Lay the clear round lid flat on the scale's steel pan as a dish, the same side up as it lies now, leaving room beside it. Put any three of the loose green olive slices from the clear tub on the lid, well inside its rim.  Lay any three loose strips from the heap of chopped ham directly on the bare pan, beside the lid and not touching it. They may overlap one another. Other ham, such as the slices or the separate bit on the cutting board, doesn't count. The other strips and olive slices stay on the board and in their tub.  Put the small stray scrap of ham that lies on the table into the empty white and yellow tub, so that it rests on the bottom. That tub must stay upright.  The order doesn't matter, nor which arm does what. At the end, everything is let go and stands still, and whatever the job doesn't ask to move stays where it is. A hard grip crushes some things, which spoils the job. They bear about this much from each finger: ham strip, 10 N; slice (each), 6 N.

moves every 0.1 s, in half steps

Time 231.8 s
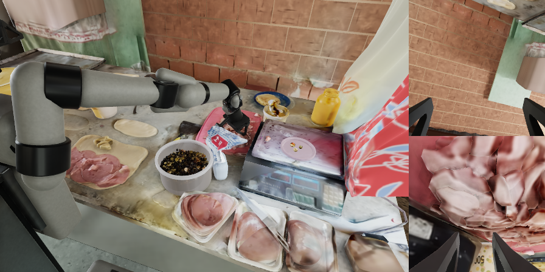C537 R539657461537591519453501588032e471574396 L347559454527535590406529517089e284606384

R499506503
R499500504
hold
hold
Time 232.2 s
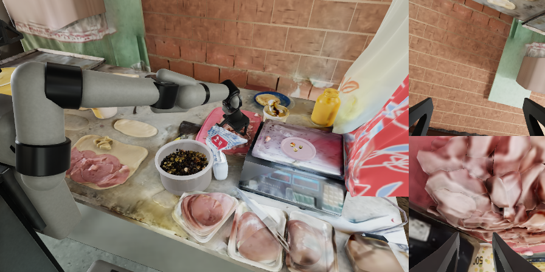C537 R539657462537591520453500588032e471574396 L347559454527535590406529517089e284606384

hold
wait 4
R501508497
R501514496
R500518494
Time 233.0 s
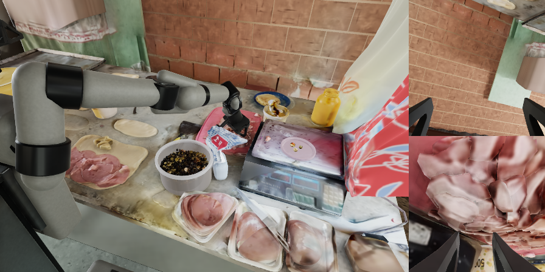C537 R539658461537591519453500588032e471575396 L347559454527535590406529517089e284606384

R499510498
R500510500
R501512497
R499512498
